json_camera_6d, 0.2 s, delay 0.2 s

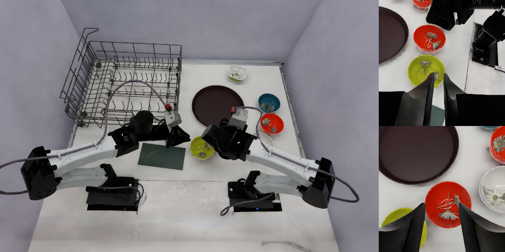R 169 22 894, 27 -49 83, 94 30 -14, 49. L -8 41 835, 95 -4 30, 23 76 -61, 13. Camera 976, 2 -47 -88
{"right": {"position": [0.169, 0.022, 0.894], "rotation": [0.180, -0.820, -0.543, 0.945, 0.298, -0.137], "gripper": 0.049}, "left": {"position": [-0.008, 0.041, 0.835], "rotation": [0.206, -0.647, -0.734, 0.227, 0.762, -0.607], "gripper": 0.013}}

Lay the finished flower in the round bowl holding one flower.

{"done": true}
